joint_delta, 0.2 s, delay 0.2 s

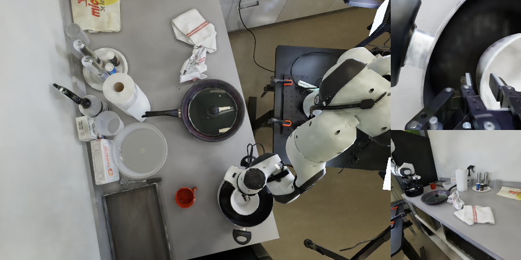R joints 34 29 13 -135 10 167 17, 336 405 66, -6 17 -98, -31 93 18, 31. Camera 554 298 1185, 1 -13 -99, -100 -8 0

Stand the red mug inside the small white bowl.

R488414491532490375505499
